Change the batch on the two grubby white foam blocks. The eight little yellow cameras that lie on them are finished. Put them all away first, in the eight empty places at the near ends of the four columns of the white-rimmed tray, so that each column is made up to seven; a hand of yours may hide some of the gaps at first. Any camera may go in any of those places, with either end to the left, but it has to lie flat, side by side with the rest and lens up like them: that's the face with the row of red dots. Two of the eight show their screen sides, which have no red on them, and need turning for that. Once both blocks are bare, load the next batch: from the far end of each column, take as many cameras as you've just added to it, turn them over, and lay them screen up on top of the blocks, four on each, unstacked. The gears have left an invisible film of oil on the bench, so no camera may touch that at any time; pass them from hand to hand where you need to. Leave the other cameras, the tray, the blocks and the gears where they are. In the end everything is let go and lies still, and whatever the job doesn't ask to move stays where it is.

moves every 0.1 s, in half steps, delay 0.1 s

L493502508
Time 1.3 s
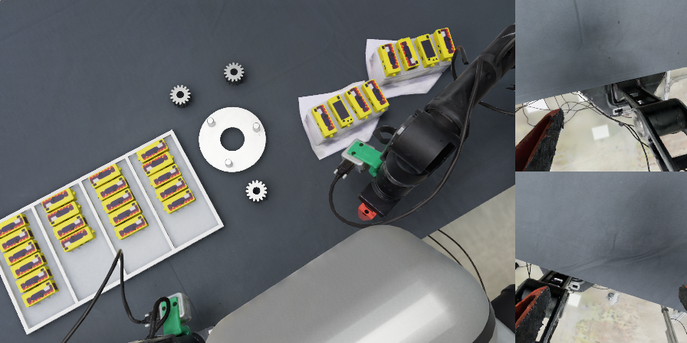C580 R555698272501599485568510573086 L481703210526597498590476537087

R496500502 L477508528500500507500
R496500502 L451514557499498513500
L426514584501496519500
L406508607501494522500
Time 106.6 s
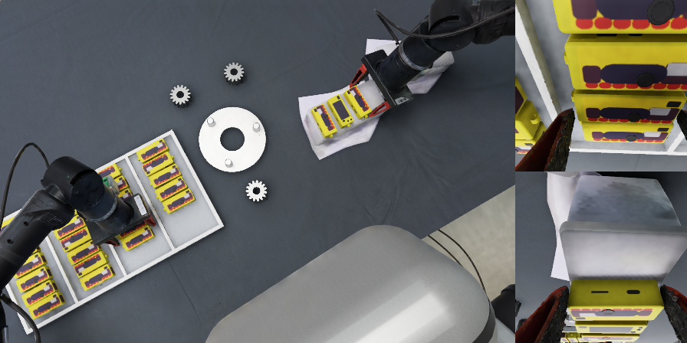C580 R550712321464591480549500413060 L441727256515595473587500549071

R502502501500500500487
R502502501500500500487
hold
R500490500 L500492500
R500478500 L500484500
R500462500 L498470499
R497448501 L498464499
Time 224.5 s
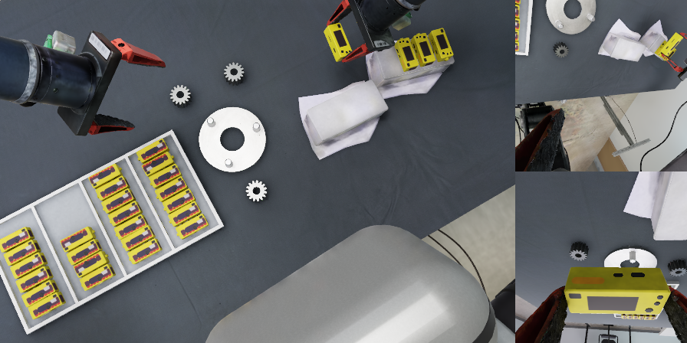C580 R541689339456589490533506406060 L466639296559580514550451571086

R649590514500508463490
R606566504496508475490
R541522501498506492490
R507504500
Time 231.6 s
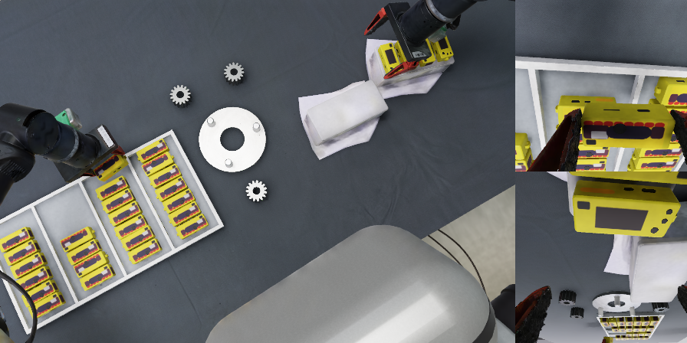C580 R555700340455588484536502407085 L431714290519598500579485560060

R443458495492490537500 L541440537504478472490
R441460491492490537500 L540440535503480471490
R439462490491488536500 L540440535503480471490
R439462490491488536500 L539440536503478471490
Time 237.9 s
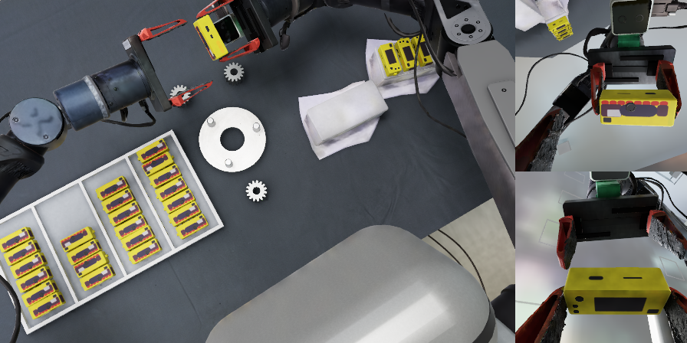C580 R485655326430466438547543423060 L479657320582526551464453581086

R526476519515512462490 L478472499504522537500
R527478518515512462490 L487472499502522536500
R525478517514510464490 L489472498502524536500
R525478517514510464490 L490472497502524536500
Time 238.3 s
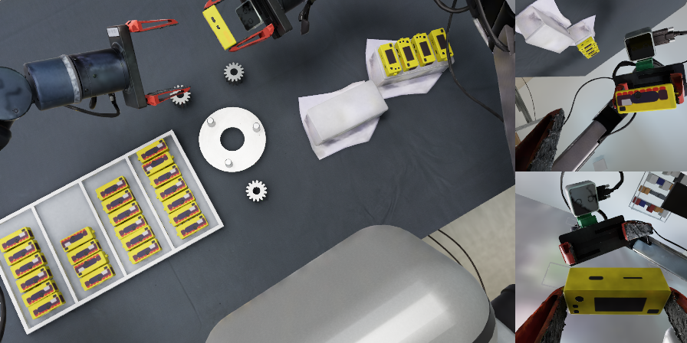C580 R488652328420488441552537423060 L474655318581543540486448584086

R521480516515512462490 L489472498504524537500
R522478515517512463490 L492472498504524537500
R522476515516510465490 L490472497502524536500
R519476515516510465490 L490472497502524536500
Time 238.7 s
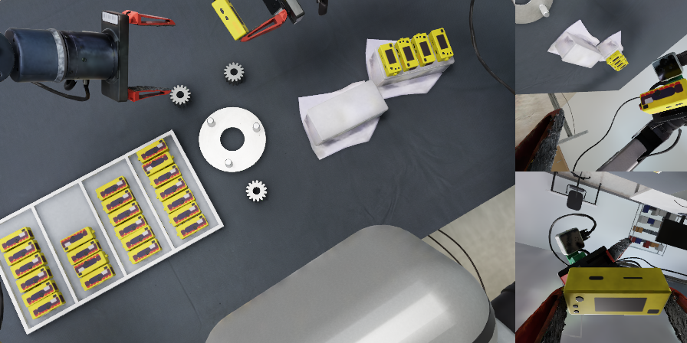C580 R492650331417519447556527422060 L470651315572564526516449584086

R517476514516510465490 L492474498502524536500
R517476514516510465490 L492474498502524536500
R515480511515508470490 L497478501502522533500
R510484506513506473490 L501482503502520529500
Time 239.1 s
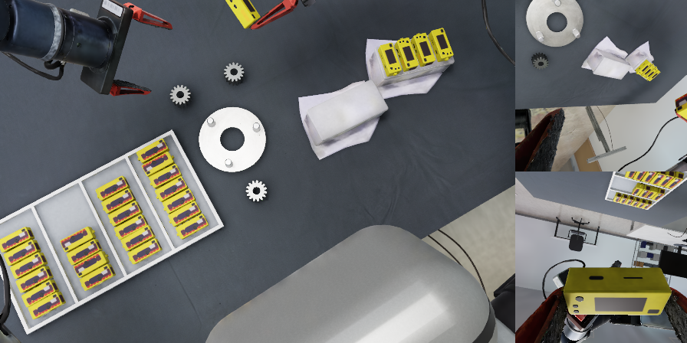C580 R495646334422544456556519420060 L467648313559580515541456580086

R504492500508504486490 L505488503502512517500
R501494498 L507494504501504505500
L501498505
L500500504
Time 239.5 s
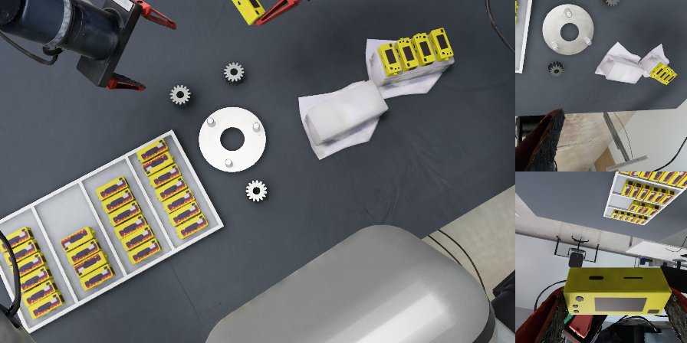C580 R496645334425553459557518420060 L467646313552585511550459577086

hold
hold
hold
hold
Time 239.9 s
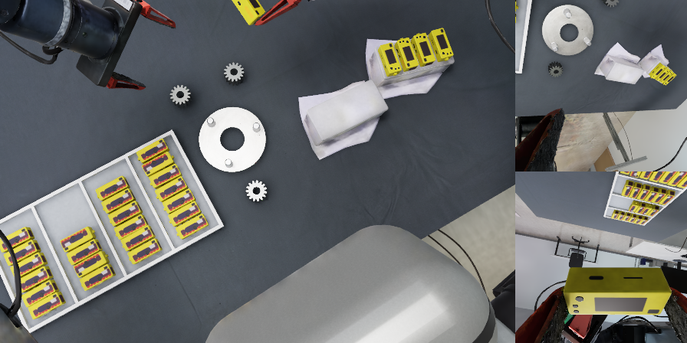C580 R496645334425553460556518419060 L467646313552585511550459577086

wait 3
R504508500499500497490
R518532497501500491490
R543568490502500480490
R569600484504502470490
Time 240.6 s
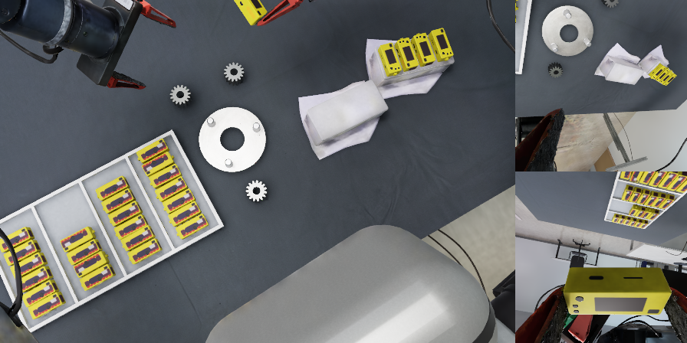C580 R498648334427556461556517419060 L467646314552585511550459576086

R590626480503504463490
R607634479504506461490
R620638477506508457490
R628634475509508457490
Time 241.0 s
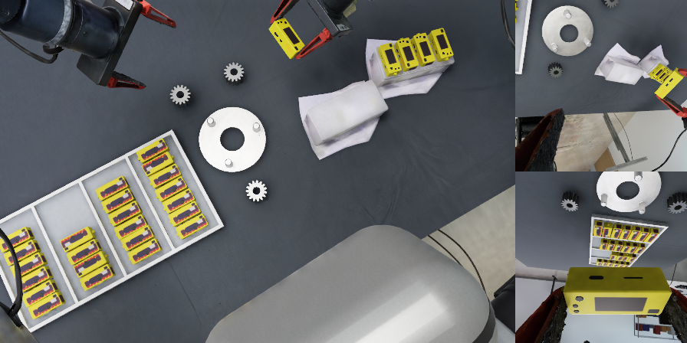C580 R514671331442574467556507418060 L467646314552585511550459576086

R632624472511508458490
R630610471513510461490
R622592473513512466490
R609574475513510470490
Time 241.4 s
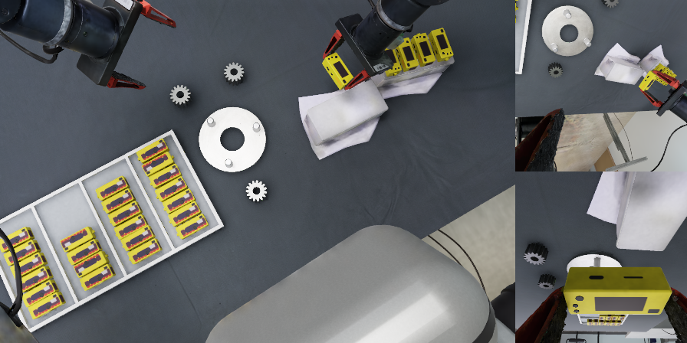C580 R538693326462590478551500414060 L467646314552585511550459576086

R591558479512508475490
R568540482508506482490
R544524488504504489490
R522512494501502494490
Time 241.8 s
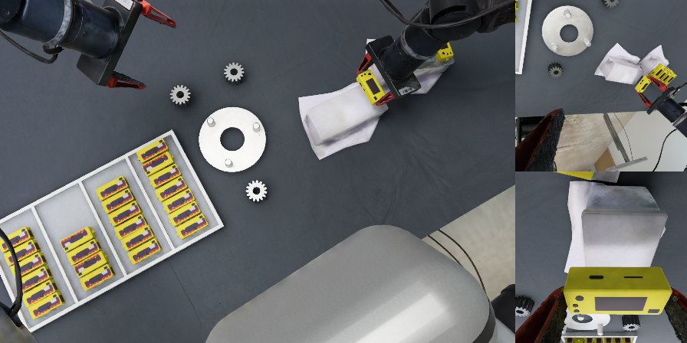C580 R553702323474596487546501411060 L467646314552585511550459576086

R509508496
R505506496
R505506496
R505506496
R505506496
R502504497
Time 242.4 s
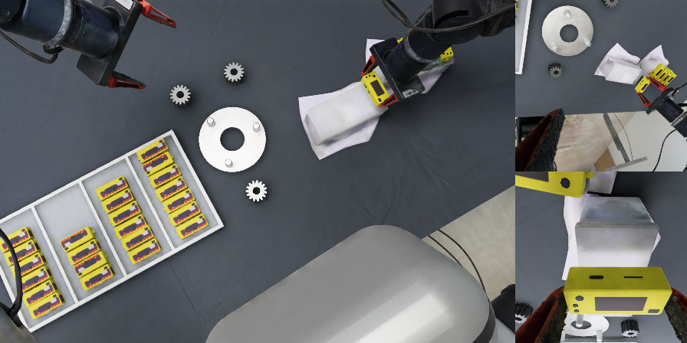C580 R554703323476596488545500411060 L467646314552585511550459576086

hold
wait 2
L493510496501500503500
L474544489499504509500
L450590478499508518500
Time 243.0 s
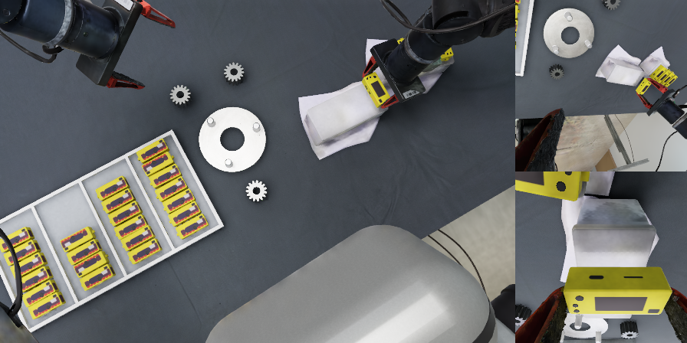C580 R555704323476596488545500411060 L466647314550586512552460576086

L424636463496510523500
L410672443494514527500
L400690429493518528500
L398694413492520530500
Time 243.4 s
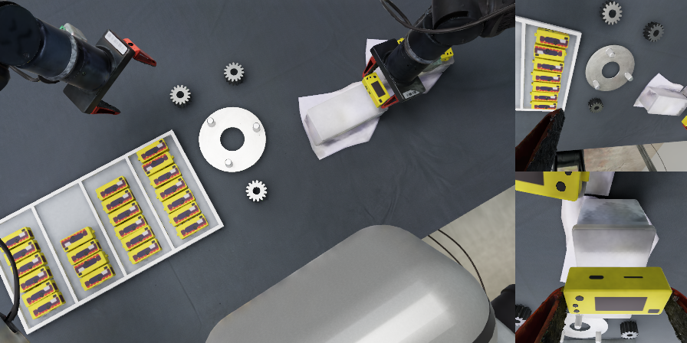C580 R555704323476596488545500411060 L452670308532594509566471569086

L404690403492520530500
L416676398493522528500
L428654401492522526500
L444628410492518521500
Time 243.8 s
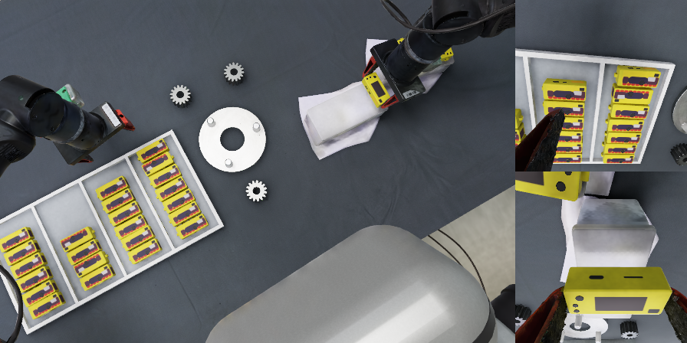C580 R555704323476596488545500411060 L434703293510599504581490557086

L461598424494514515500
L478564446496510507500
L492532470
L499514486
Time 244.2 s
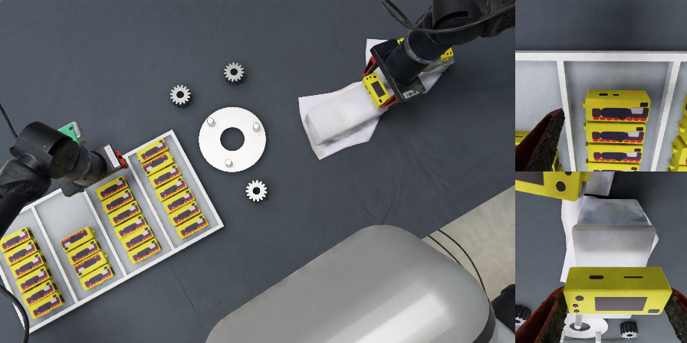C580 R555704323476596488545500411060 L427717283500600501587499549086

L500506493
L501506494
L500506493
L501506494
L500504496
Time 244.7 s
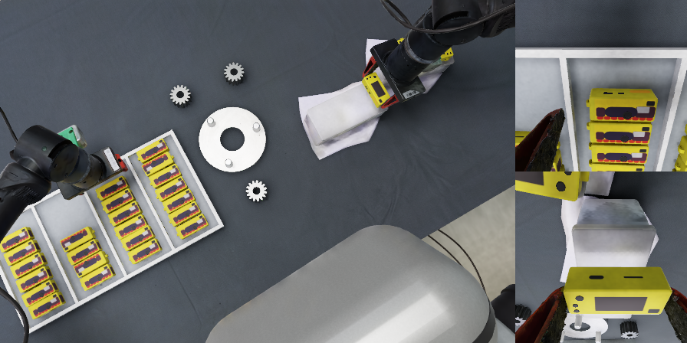C580 R555704323476596488545500411060 L427719282500600500587500549086

hold
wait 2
R499506502 L505508503
R495512504 L509518505500502500500
R496516502 L507522504
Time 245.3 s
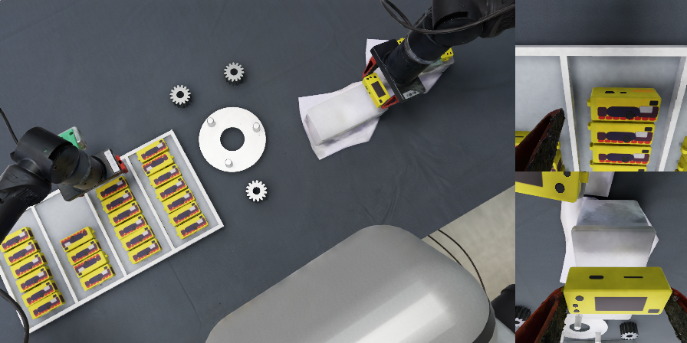C580 R555704323477596488545500411060 L426720281500600500587500549086

R496518502 L507520504
R498520503 L505520503
R498522503 L504522505
R498522503 L505524503
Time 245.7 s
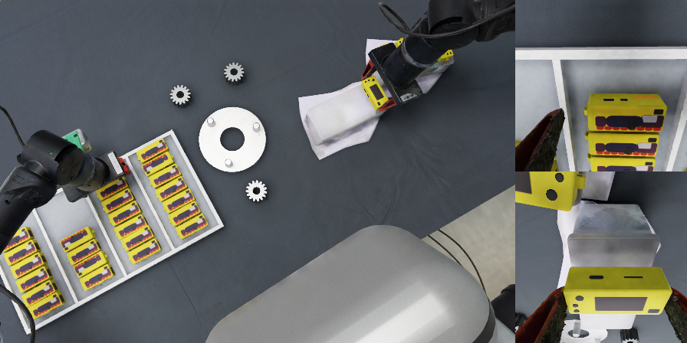C580 R555708323477597488545499411060 L427723281500600500587500548086

R496520502 L505522503
R496512502 L505514503500500500487
R496504502 L504506505500500500487
R497500505 L503500506500500500492
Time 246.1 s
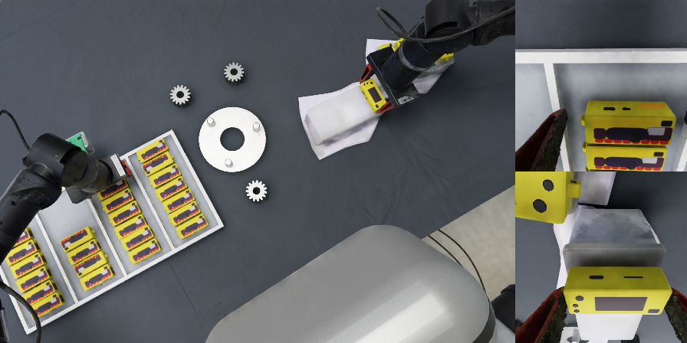C580 R555711323477597487545499411060 L427727281500600500587500549078

R497500505 L504500505
R495500504 L504500505
R496500502 L504500505
L502500504
